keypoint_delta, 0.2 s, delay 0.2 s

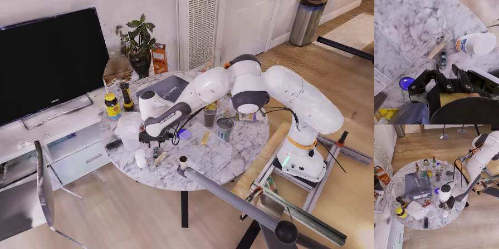R -175 1007 861, 0 100 1, -100 0 -7, 47. Camera 1074, 0 70 71, 100 0 0

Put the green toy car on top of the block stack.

R497514502507500497498501498
